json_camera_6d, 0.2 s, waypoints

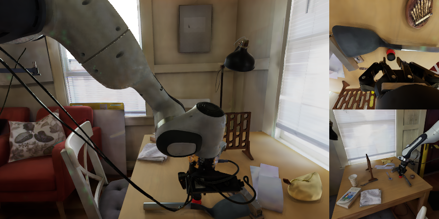R 114 286 585, 2 84 53, -100 3 -2, 45. Camera 458, -3 -98 -22
{"arm": {"position": [0.114, 0.286, 0.585], "rotation": [0.030, 0.534, -0.845, -0.999, 0.030, -0.016], "gripper": 0.045}}

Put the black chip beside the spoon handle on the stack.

{"arm": {"position": [0.112, 0.277, 0.582], "rotation": [0.030, 0.533, -0.845, -0.999, 0.028, -0.018], "gripper": 0.044}}
